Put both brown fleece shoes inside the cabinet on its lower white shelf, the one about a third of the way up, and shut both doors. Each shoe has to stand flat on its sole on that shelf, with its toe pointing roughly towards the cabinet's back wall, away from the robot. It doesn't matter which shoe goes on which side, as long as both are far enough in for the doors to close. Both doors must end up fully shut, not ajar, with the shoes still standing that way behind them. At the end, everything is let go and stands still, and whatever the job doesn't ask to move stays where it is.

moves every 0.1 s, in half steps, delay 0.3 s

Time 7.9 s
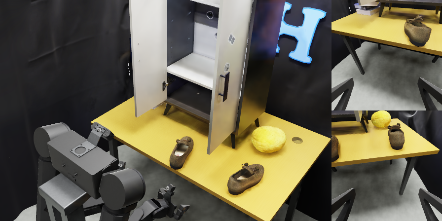C535 R520823537572534560564500423099e451823441 L459823578533535588594500465100e375828525

B518490501
B519490501
B519490500
B519490500
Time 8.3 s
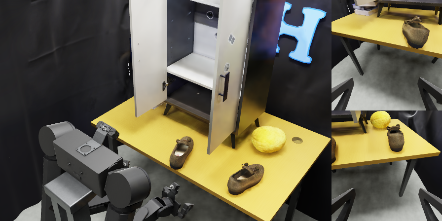C535 R524823538572534560564500423099e455823443 L463823579532535588594500465100e380828527

B519490501
B519490501
B519490501
B519490501
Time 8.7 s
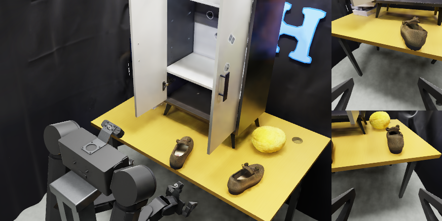C535 R529823540572534560564500423099e460823445 L467823581532535588594500465100e384828528

B519490501
B519490501
B519490500
B519490500
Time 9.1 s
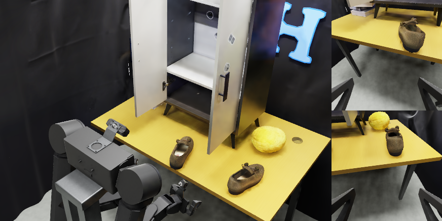C535 R533823542572534560564500423099e464823447 L472823583532535588594500466100e389828530

B519490501
B519490501
B519490501
B519490501
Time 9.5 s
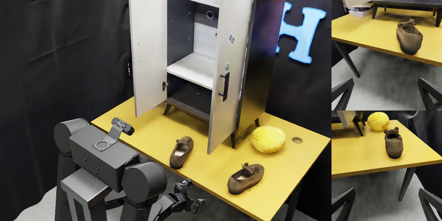C535 R538823544572534560564500423099e469823449 L477823585532535588594500466100e393828532

B519490500
B519490500
B519490501
B519490501
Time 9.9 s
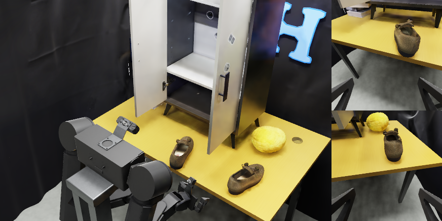C535 R542823546572534560564500423099e474823450 L481823587532535588594500466100e398828534

B519490501
B519490501
B519490500
B519489500
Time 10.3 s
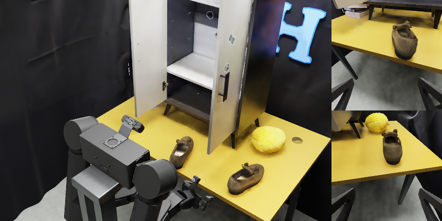C535 R547823549572534560564500423099e479823452 L486823589532535588594500466100e402828536

B519490501
B519490501
B519490501
B519490501
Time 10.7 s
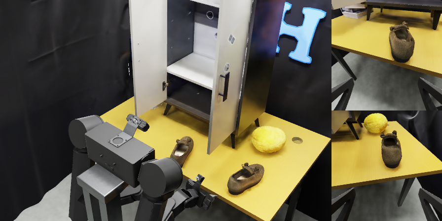C535 R551823550572534560564500423099e483823454 L490823591532535588594500466100e407828538

B518490501
B518490500
B518490501
B519490501
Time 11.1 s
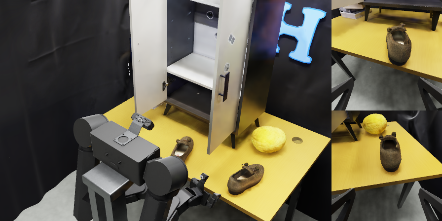C535 R556823553572534560564500423099e488823456 L495823593532535588594500466100e412828539

B519490501
B519490501
B519490500
B519490500
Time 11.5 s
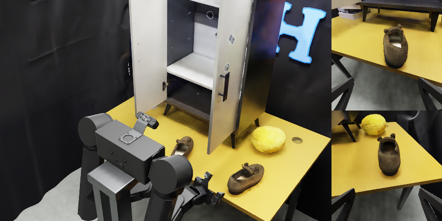C535 R560823554572534561564500423099e492823458 L499823595532535588594500466100e416828541

B519490501
B519490501
B519490501
B519490501
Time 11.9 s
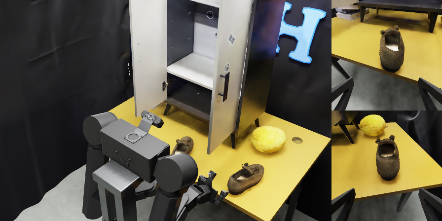C535 R565823557572534561564500424099e497823460 L504823597532535588594500466100e421828543

B519490501
B514492500
B510494500
B506496500
